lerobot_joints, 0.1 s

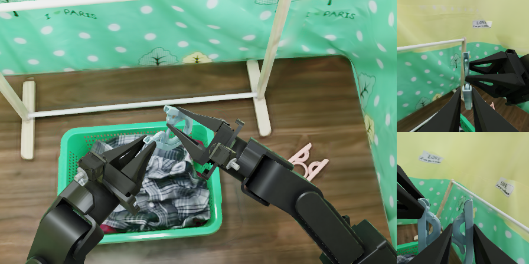R joints -18 11 31 -115 -5 17 20, 410 46 455, 63 76 15, 66 -63 41, 27. L joints 6 -17 -3 128 46 -20 -46, 372 100 458, 69 -72 -2, -72 -69 5, 14. Camera 89 59 1156, 39 -5 -92, -14 -99 0
{"right_j1.pos": -18.4, "right_j2.pos": 11.3, "right_j3.pos": 31.5, "right_j4.pos": -115.2, "right_j5.pos": -4.6, "right_j6.pos": 17.1, "right_j7.pos": 19.9, "right_grip.pos": 27, "left_j1.pos": 5.9, "left_j2.pos": -16.9, "left_j3.pos": -2.6, "left_j4.pos": 127.6, "left_j5.pos": 45.8, "left_j6.pos": -19.9, "left_j7.pos": -46.5, "left_grip.pos": 14}

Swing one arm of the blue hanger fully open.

{"right_j1.pos": -18.4, "right_j2.pos": 11.3, "right_j3.pos": 31.5, "right_j4.pos": -115.2, "right_j5.pos": -4.6, "right_j6.pos": 17.0, "right_j7.pos": 19.9, "right_grip.pos": 0, "left_j1.pos": 5.9, "left_j2.pos": -15.6, "left_j3.pos": -2.5, "left_j4.pos": 127.6, "left_j5.pos": 46.1, "left_j6.pos": -19.6, "left_j7.pos": -46.2, "left_grip.pos": 6}
